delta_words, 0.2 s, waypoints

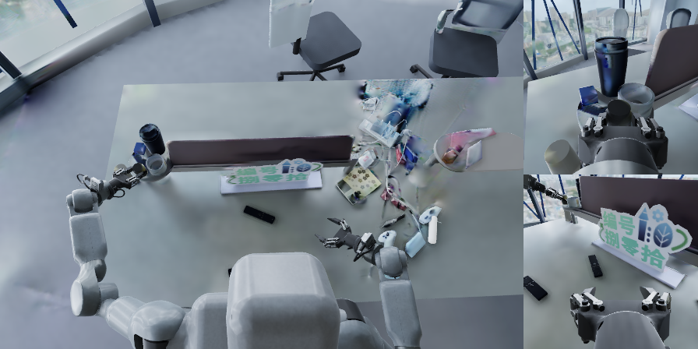R 261 1221 357, -62 57 54, 66 0 75, 89. L -510 1203 605, 42 50 75, 87 0 -49, 46. Camera 1394, 1 90 44, 100 -1 0

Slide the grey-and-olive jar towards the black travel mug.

R right 0 open 1 L left 1 down 10 away 4 cw 1 open 19
